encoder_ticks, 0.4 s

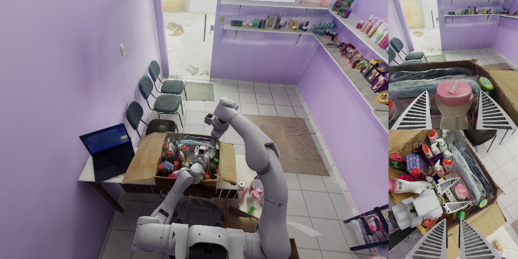R joints 52 2 -141 -59 95 -64 61, 557 -33 415, 6 11 -99, 84 -55 0, 23. L joints 74 7 26 -124 -42 65 46, 630 14 223, 85 -15 -50, -17 -99 0, 94. Camera -105 50 1324, 64 4 -77, 9 -100 2
2643,2074,438,1377,3131,1323,2745,23,2886,2126,2339,639,1574,2788,2570,94

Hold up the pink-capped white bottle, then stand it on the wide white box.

2643,2074,438,1377,3131,1323,2745,24,2932,2070,2298,503,1522,2924,2658,95
